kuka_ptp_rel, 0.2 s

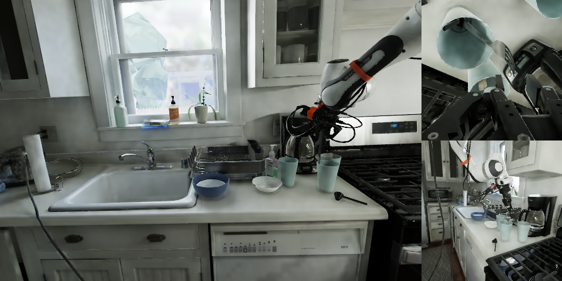R joints -4 6 -13 -121 -14 146 77, 609 -211 222, 28 -25 -93, 96 14 25, 32. Camera 45 663 452, 85 -47 -22, -49 -87 -4

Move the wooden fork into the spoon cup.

PTP_REL {A1 0.18, A2 -0.51, A3 -0.18, A4 1.57, A5 0.21, A6 -2.83, A7 7.16}
GRIP(32.1)
